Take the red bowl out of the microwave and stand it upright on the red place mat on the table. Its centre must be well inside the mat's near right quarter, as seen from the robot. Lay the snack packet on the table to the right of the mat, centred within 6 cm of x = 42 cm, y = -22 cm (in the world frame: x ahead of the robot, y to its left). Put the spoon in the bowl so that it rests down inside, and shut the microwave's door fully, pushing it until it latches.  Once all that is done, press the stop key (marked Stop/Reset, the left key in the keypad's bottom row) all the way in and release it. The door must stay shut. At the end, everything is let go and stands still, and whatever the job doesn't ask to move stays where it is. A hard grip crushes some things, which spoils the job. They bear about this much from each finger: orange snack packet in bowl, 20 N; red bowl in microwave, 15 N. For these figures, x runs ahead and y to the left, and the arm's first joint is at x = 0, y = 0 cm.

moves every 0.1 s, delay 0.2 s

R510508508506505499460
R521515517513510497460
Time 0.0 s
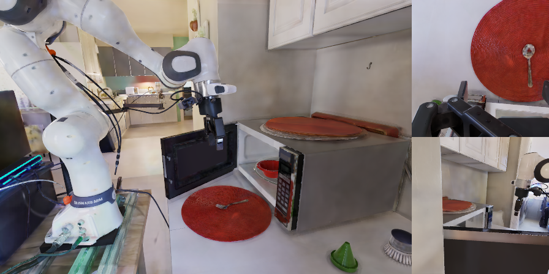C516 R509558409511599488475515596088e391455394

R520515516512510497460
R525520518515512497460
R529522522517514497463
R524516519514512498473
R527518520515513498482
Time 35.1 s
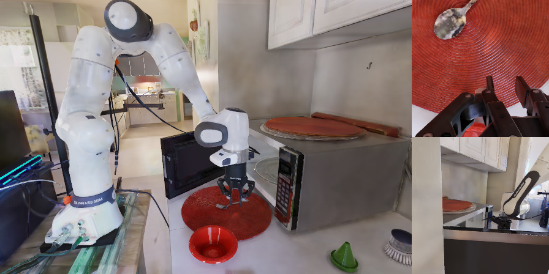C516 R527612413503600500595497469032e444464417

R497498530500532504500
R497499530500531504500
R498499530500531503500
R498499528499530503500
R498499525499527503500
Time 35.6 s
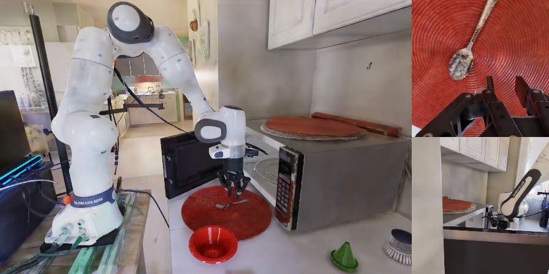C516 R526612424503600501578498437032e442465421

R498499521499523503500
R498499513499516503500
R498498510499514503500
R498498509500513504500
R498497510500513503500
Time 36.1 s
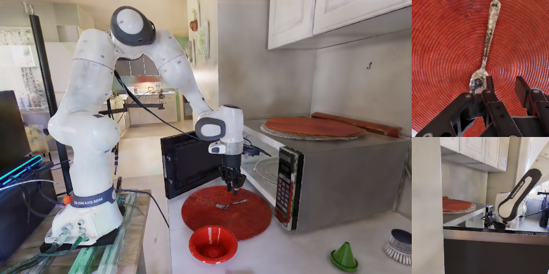C516 R526612433503600500559498419032e441466426

R498497512500513503500
R498498512499513503500e493505517
R497498512499512503500e493506520
R498499509499509503500
R498499506499507503500
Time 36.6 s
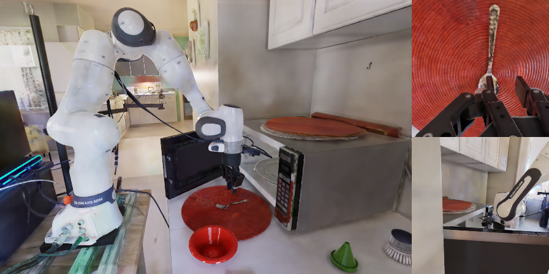C516 R526612435502600501549500413032e440467428

R498499503499505503500
R499498501499504503500
R498497502500504503500
R498497503500504503500
R498497503500503502500
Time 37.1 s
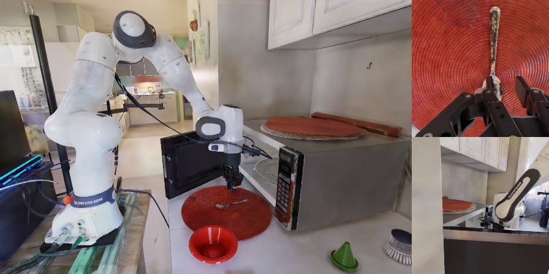C516 R526612437502600500545499411032e439468431

R499498502
hold
hold
hold
hold
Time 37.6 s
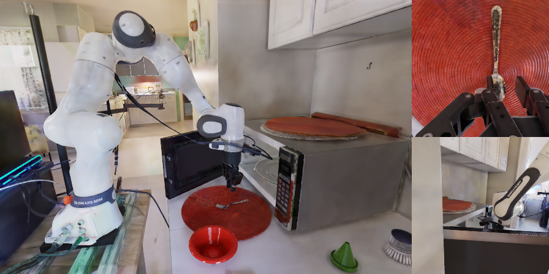C516 R526612438500600500542500409032e439468432

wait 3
R500515501
R501530502500498500500
R501537502
R505543500499497499500
R507544497499497498500
R508538497500497498500
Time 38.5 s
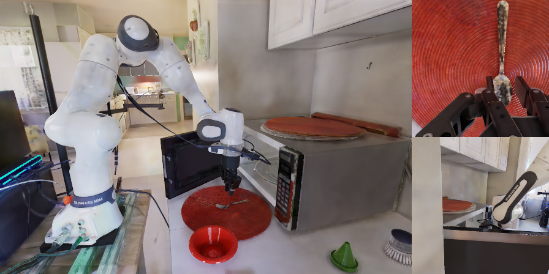C516 R524618439498600500542501409032e441471435

R509532497500497497500e519523514
R509523498501498497500e514517510
R508517499501498497500
R507511500501498497500
R507507499501497498500
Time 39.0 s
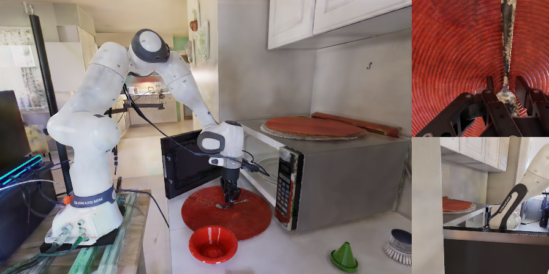C516 R524630438498600499542500409032e447479441

R506504499501497498500
R506502498502498498500
R504503498501498498468
R504503498501498498468
R503502498501498498471
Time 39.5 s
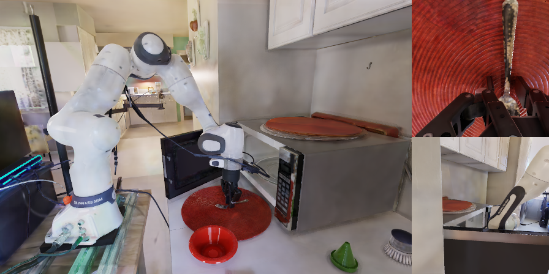C516 R525631439498600499542499409030e448481442

R502503497501498498481
R500503497501499499489
R500503497500499499489
R500502497500499499489
R500502497
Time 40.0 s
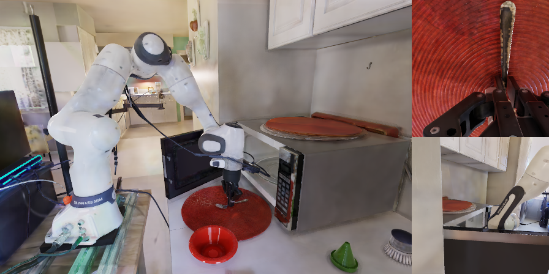C516 R526631439499600500543500410011e448480442

R500502497
R500502497
R500502497
R500484497
R500465497
R499447497
R494434501
R487447504502502502490
R482465505503502503490
R481483503502502503490
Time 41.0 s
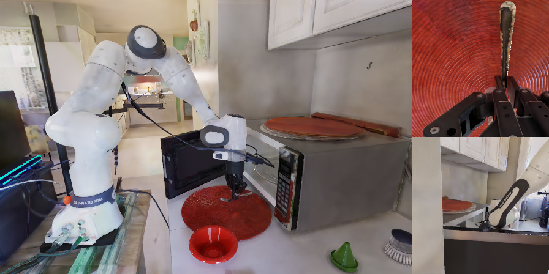C516 R530620437502600498545497411011e444476440

R483493499501502503490
R485496499
R487496500
R490495501
R494494502
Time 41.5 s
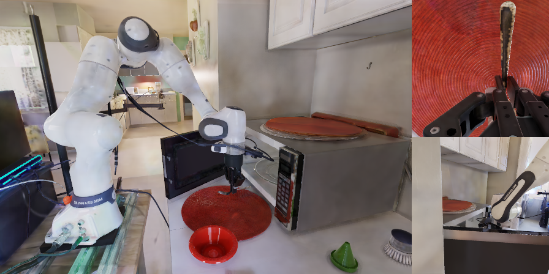C516 R528615438501600500544499410011e441471435

R497495501
R499497500
hold
hold
R501502500
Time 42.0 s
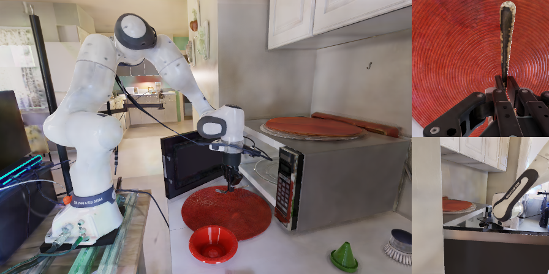C516 R525613438500600500543501410011e439469434

R502502500
R502502500
R502502500
R502502500
R502502500
R502502500
R502502500
R502502500
R502502500
R502501500
R503501500
R503500500
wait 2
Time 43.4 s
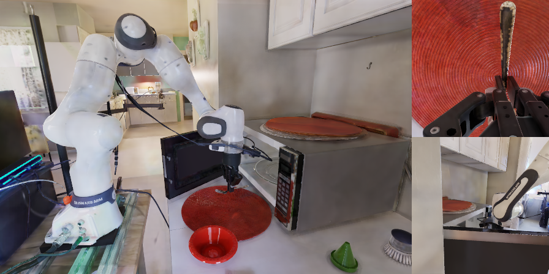C516 R525613438500600500544500410011e439469434

hold
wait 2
R495499488504493497490
R490498475507486495490
R485497465511481492490
R479494460514478491490
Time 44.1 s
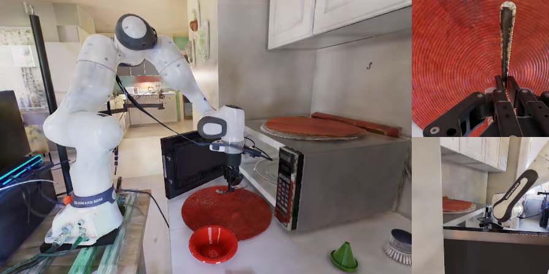C516 R526614437500600500546500411011e440469433

R476489461516477491490
R475486463516476490490
R475485465516476489490
R476485466515476489490
R475487465515476489490
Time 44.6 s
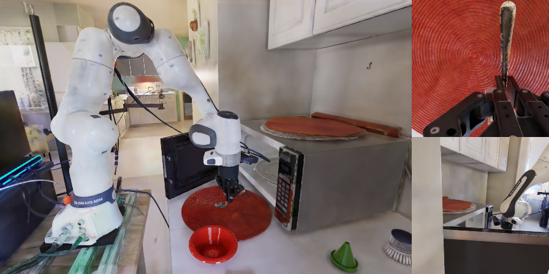C516 R522615421506599515568507427011e442465420

R475488466514476489490
R474489468515476490490
R475489468515476490490
R475490468515476490490
R476490467515476489490
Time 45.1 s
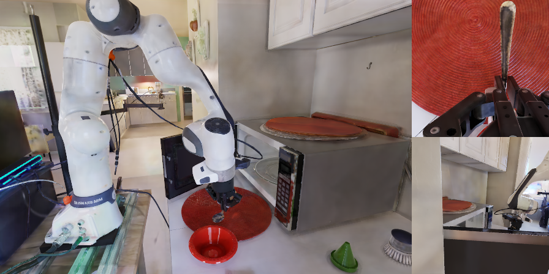C516 R516613405509594533587509452011e442461406

R476492467515477489490
R478494466515477490490
R483506472512480492490
R487518477508484494490
R489527483504488497490
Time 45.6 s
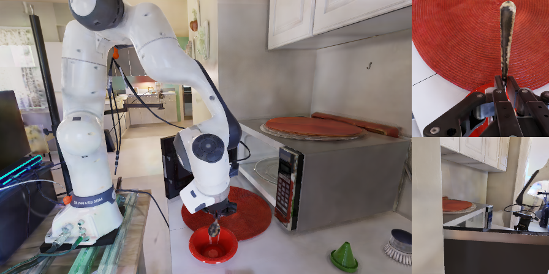C516 R508610392508585552598504479011e443461398

R492529490502491498490
R496528496501494499490
R498524499501496500490
R499520500
R500516499e516511499
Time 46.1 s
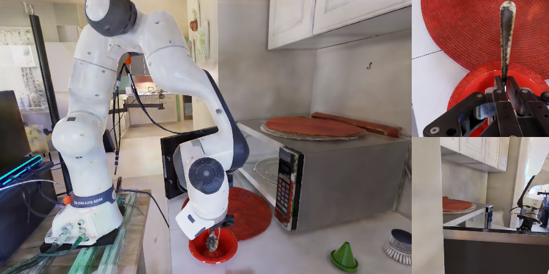C516 R505616386505581558600500492011e452465397

R500514499e513509498
R500512499
R499512498
R499511499
R499509499
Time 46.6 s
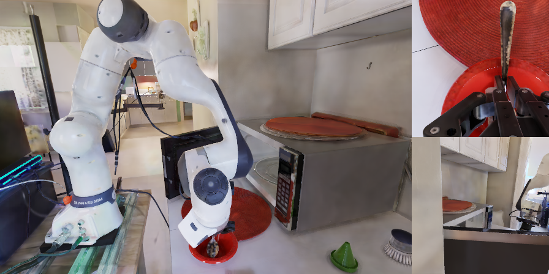C516 R505621386503581558600501493011e457469398

R499507499
R499505499500500499514
R499503499500500498510
R499503500501500498510
R498503500
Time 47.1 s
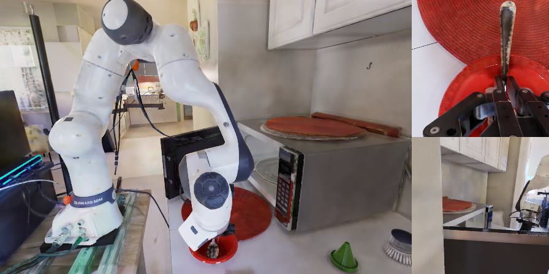C516 R505623386503581558600501493015e459471398

R497503500
R497502500
R497501501
R498500501
hold
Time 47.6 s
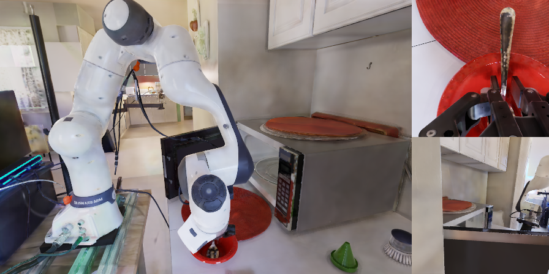C516 R505624386504581559600500493021e460471398

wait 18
R499481491
R498464481
R502450488494495499479
R506442502490490498479
R511444523486486497482
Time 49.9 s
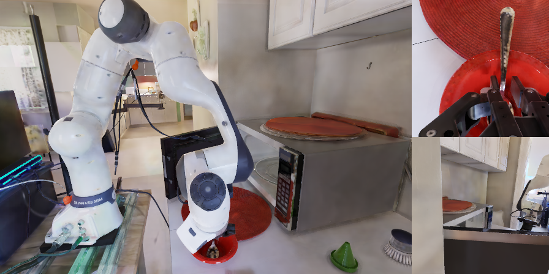C516 R505620383504581558600499495020e456469397

R513451536482483497491
R513457541481482496500
R513461539480482495500
R514463537480482494500
R515463536481483493500
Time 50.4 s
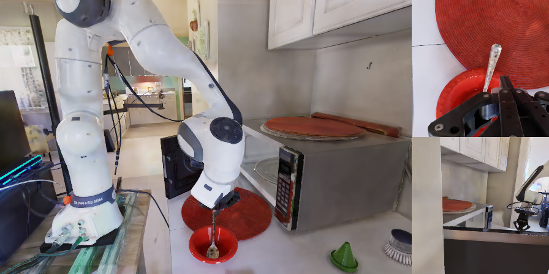C516 R509602390496590544598496517000e436458394

R514463537482483493500
R512463538482482493500
R508463539483481493500
R505463541484481493500
R498463544485480493500
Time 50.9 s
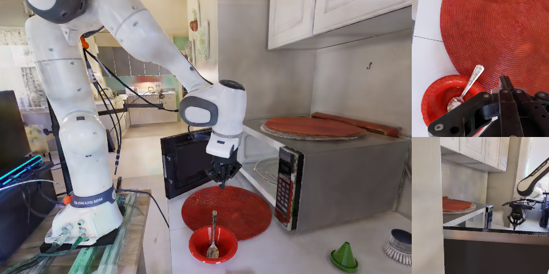C516 R514588404495597522590495544000e421454389

R491462546486479494500
R483461549487478495500
R476461552489477495500
R473466547491480496500
R471471541494482496500
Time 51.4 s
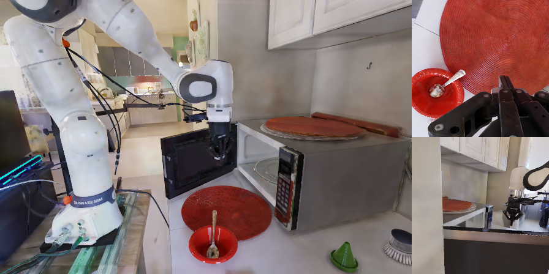C516 R512574421500600505573496569000e410454386

R471476535495484497500
R477484524496489498500
R477485524496489498500
R476485526496488498500
R473483531496486498500
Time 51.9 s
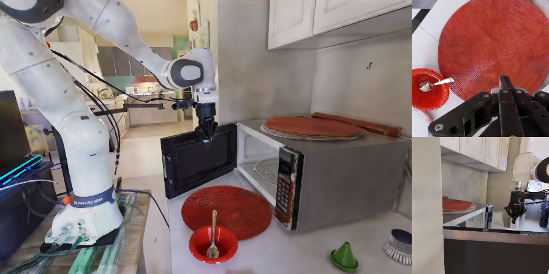C516 R502564436504600501556497583000e401454382

R477485526497488498500
R477485526497488498500
R476484527497487498500
R472483531497485498500
R477486527497487499500
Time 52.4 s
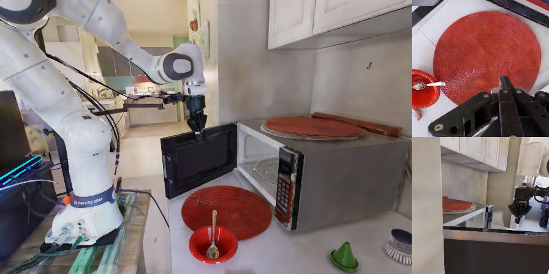C516 R493558446507600499543498590000e396456379

R476487528497489498500
R474488531497490498500
R471488536497490497500
R475491530498492498500
R473493532498495497500
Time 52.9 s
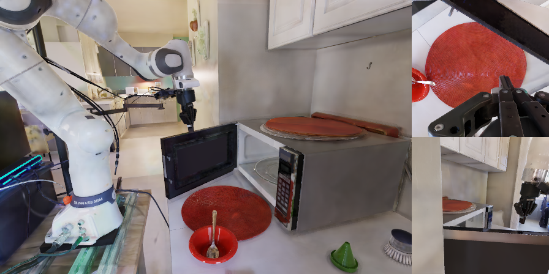C516 R484553456511599498529499596000e393457376

R471495534498498496500e498499507
R467497539497499495500
R472498533498500496500
R473503533498501496500
R473508535499501496500
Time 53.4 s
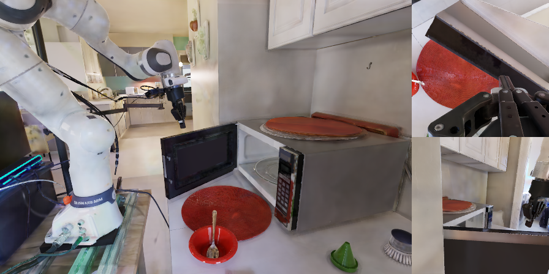C516 R474551466517598497522500598000e391457376

R471512538499501495500
R477512533499501496500
R486520526
R495524518
R500527514
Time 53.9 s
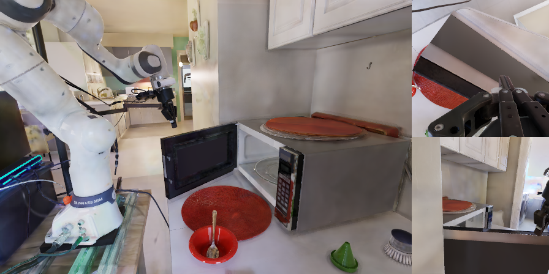C516 R464552475523597494522501598000e390457379

R501526512
R501523511
R501519511
R501516511
R501514511
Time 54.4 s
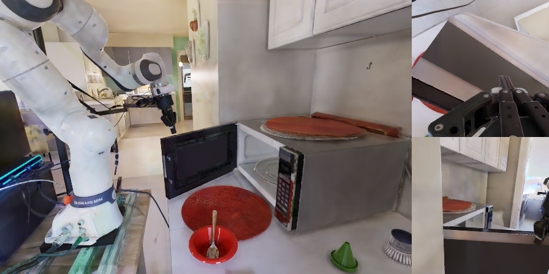C516 R463560476522597494522501598000e392456382

R501514511
R501514511
R502512511
R502509511
R502506511
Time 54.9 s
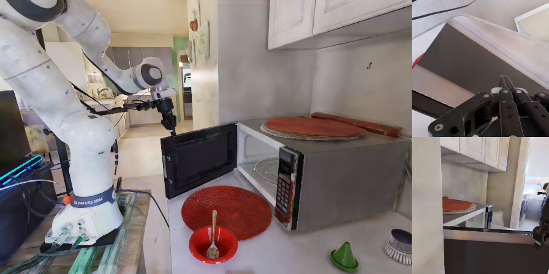C516 R463564476522597494522501598000e393455383

R502505511
R502504511
R501504509
R501503507
R500500505
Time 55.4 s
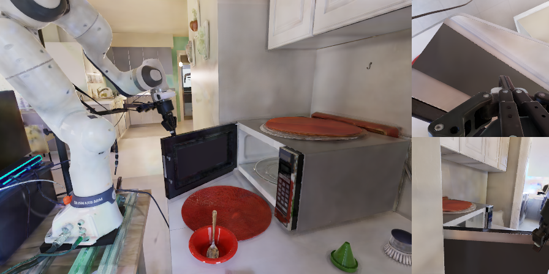C516 R463565477524597495522500597000e394455384

R500498504
R500498503
R499498501
hold
R498500498
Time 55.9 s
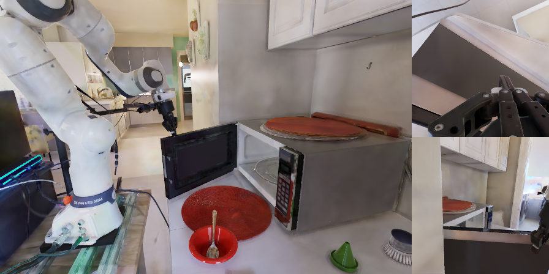C516 R464566479524597495522500597000e395455386

R499500498
R499500498
R500500498
R500500498
R500500498
R500500498
R500500498
R500500498
R500500498
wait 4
R509501488
R519502477
R527504467
R531503462
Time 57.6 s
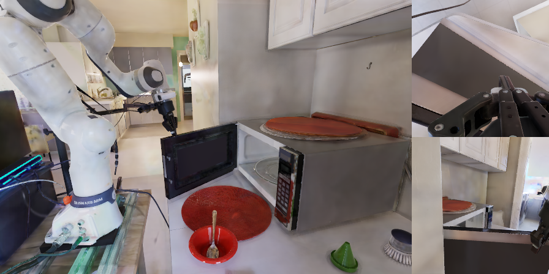C516 R465566478524597494523500597000e396455386

R534501461
R535500463502497499500
R537500463502497498500
R539500464502497498500
R538500466502497498500
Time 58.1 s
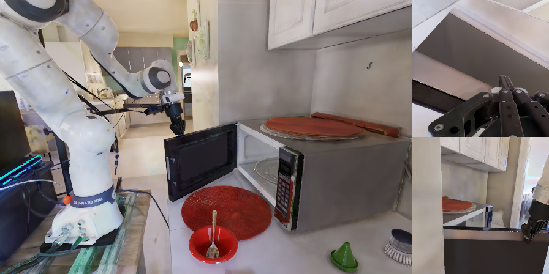C516 R476567465522597492525502597000e396455383

R540500468502497498500
R541500470502496498500
R542500471502496499500
R544501474502496499500
R548501476502497499500
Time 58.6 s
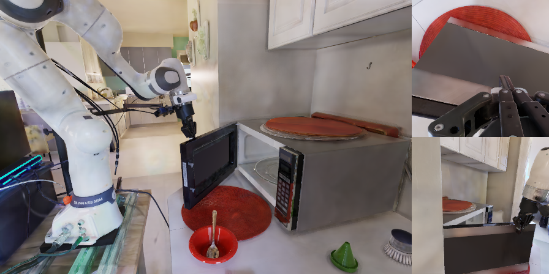C516 R489567452523597492525502597000e396455382

R550501479501497499500
R553501482501497499500
R556502484500497499500
R557502485500497499500
R559502488500497498500
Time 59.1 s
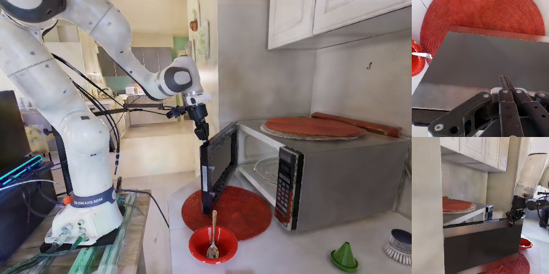C516 R503567443523597494525500597000e400454384

R560502489500497498500
R560502491500497499500
R561502493500497499500
R562503496
R561503499
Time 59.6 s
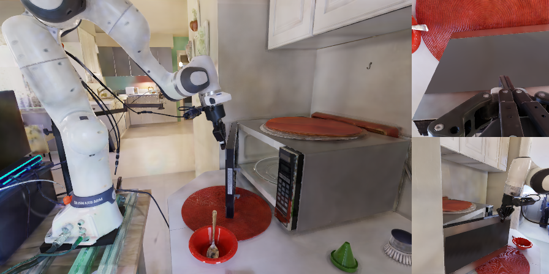C516 R520567438523597493525501597000e411453391

R562503501
R562503503502498499500
R554503504502498499500
R552503506502497499500
R548503507502497499500
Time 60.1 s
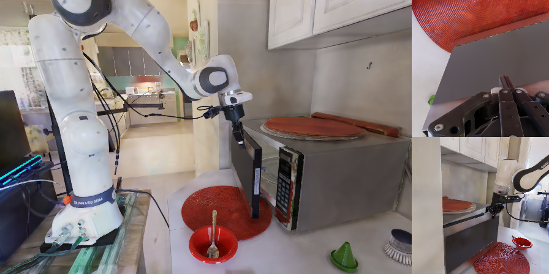C516 R538566436523597492525502597000e423454399

R544502507502497499500
R535502505
R530502505
R526501505
R526499505
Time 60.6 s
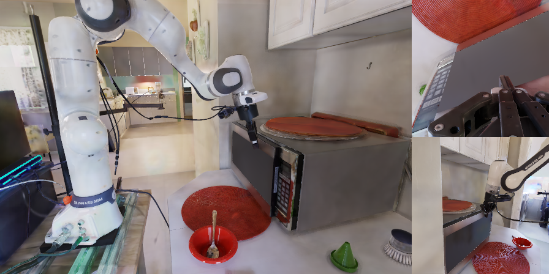C516 R551567438524597493524501597000e432457405

R528498506
R530498506502498498500
R532498507502498498500
R533497507502498497500
R534497508502498497500
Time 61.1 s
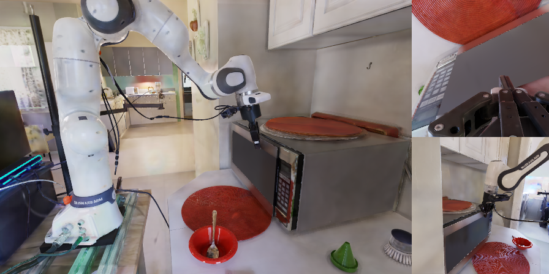C516 R552567438521597492524502597000e434458406

R532497507502498496500
R531498507502497496500
R531498507503497495500
R531498507503497495500
R531498507503497495500
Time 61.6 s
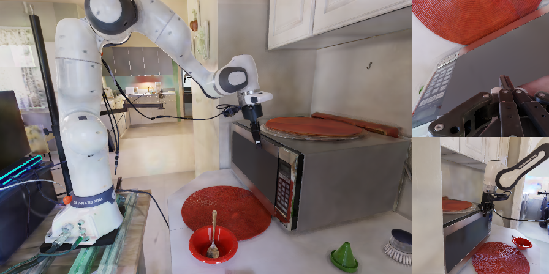C516 R553567438520598492525503597000e435458407

R531498507503497495500
R531498507503497495500
R531498507503497495500
R517498503503497495500
R502499500503498495500
R487499496503498495500
R485499495503498495500
R472501488505499496529
R465502482507499496529
R458503476509500496526
R465501479508500497517
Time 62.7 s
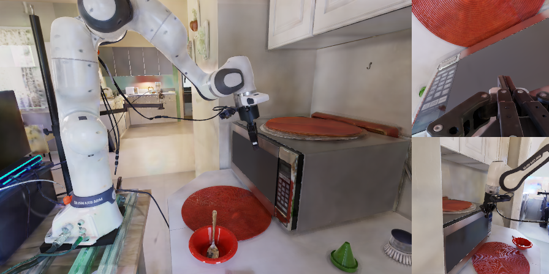C516 R549568437522597493523502597008e432457405

R468502474511499496508
R472504470514499495500
R472507464517499495500
R477505469515499496500
R477504469515499495500
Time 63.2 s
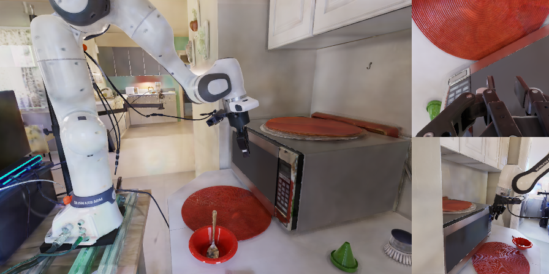C516 R539571428523597503526491596029e423454396

R477504469516499495500
R475506465518499494500
R479504472515499494500
R479504473514500494500
R478504473515500493500
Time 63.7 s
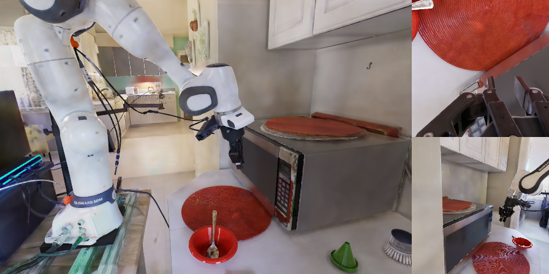C516 R531575414523595520527474593029e416454387

R477506469516500493500
R482504474513500493500
R482504473513501493500
R482505474514501493500
R480508469515501493500e479511467
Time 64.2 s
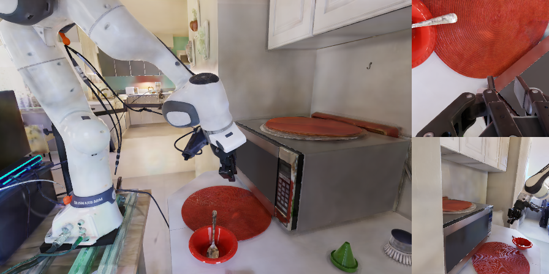C516 R522580402525590535528459587029e410455377

R484506475513501494500e482509474
R484506474513500494500
R484508473512500494500
R482511468513501494500
R487508474511501495500
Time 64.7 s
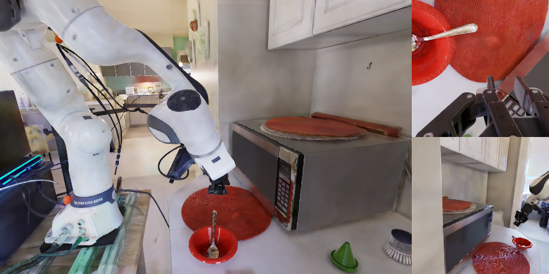C516 R515585391528584547528446579029e405458367

R487508473511501494500
R488509472510501494500
R487512466511501494500
R493509471509502494500
R493509468509502494500
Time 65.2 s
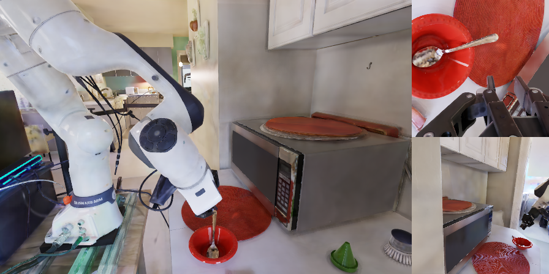C516 R507591380529576558528435571029e403461360

R492510467509502494500e498513477
R490514462509502495500
R493510467507501495500
R493512466507501495500
R492514465508501494500
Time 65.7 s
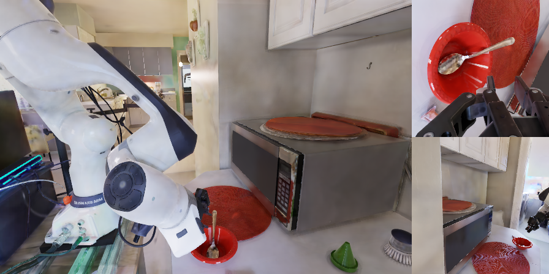C516 R500597370531568566528427562029e402466352

R490517462508501494500
R494514466507501494500
R499517474505501494500
R504519481503501495500
R506519486502500495500
